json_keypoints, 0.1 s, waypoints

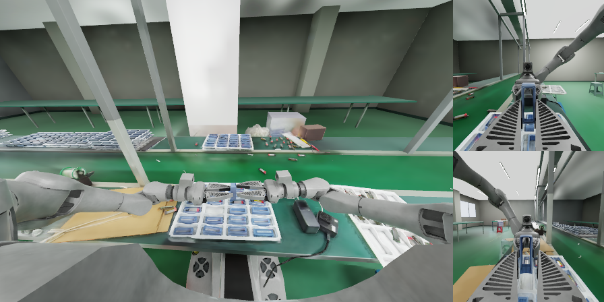R 158 -22 147, 0 100 -1, 100 0 1, 38. L 154 23 143, 0 -100 0, -100 0 0, 25. Base. Camera -236 24 577, 86 2 -50, 1 -100 -2
{"right": {"points": [158.2, -141.9, 148.5, 129.0, -22.0, 146.9, 187.2, -21.9, 147.3]}, "left": {"points": [153.9, 143.2, 142.3, 131.6, 23.1, 142.8, 176.4, 23.2, 142.9]}, "base": [0.0, 0.0, 0.000]}

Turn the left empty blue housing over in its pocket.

{"right": {"points": [158.4, -133.5, 147.4, 128.4, -13.6, 147.1, 187.8, -13.5, 147.3]}, "left": {"points": [153.2, 142.7, 143.2, 143.4, 22.7, 142.4, 163.4, 22.7, 142.5]}, "base": [-0.4, 0.0, 0.000]}
